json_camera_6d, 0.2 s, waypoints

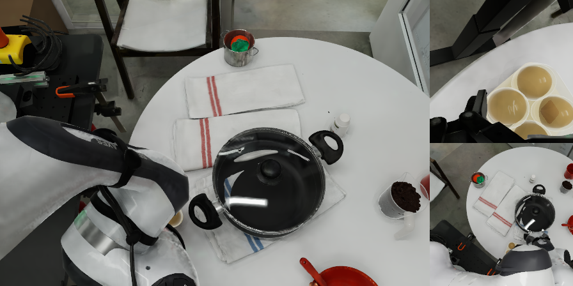R -156 158 684, -33 -7 94, 25 -97 1, 88. Camera 765, -2 -46 -89
{"arm": {"position": [-0.156, 0.158, 0.684], "rotation": [-0.910, -0.244, -0.336, 0.255, -0.967, 0.012], "gripper": 0.088}}

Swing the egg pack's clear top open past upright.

{"arm": {"position": [-0.150, 0.173, 0.717], "rotation": [-0.913, -0.240, -0.330, 0.249, -0.968, 0.016], "gripper": 0.088}}
